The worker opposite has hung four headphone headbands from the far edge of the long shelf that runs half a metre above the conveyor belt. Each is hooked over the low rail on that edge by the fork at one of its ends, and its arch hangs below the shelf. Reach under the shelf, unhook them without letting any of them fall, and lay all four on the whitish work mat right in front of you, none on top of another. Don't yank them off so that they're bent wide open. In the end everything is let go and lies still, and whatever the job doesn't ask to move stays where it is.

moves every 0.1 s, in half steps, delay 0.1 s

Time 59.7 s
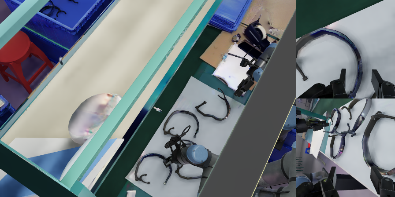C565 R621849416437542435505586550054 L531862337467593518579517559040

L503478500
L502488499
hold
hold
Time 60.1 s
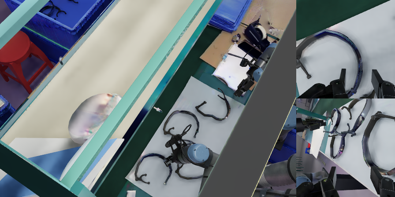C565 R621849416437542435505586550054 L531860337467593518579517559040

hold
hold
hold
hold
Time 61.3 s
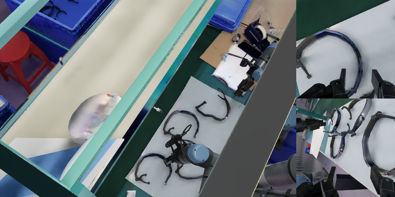C565 R621849416437542435505586550054 L531860337467593518579517559040

done
